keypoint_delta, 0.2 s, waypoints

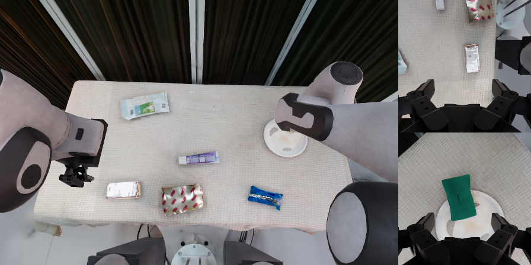R 369 742 359, 10 98 14, 74 2 -67, 85. L -270 544 140, 0 100 -2, -6 -2 -100, 85. Camera 859, 0 93 37, 100 0 0

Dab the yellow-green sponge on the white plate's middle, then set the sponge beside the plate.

R507520509490499498503500514
